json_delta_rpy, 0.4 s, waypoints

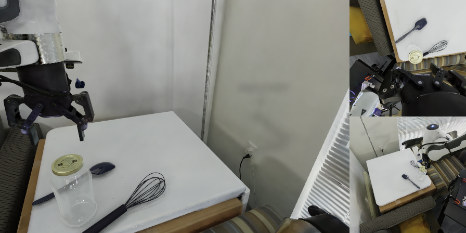R 519 38 234, -1 -2 -100, 72 -69 1, 87. Camera 334 -360 492, 76 47 -45, 54 -84 4

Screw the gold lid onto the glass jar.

{"arm": {"position": {"x": -2.3, "y": 3.2, "z": 7.1}, "rotation": {"roll": 0.8, "pitch": -0.8, "yaw": 1.0}}}
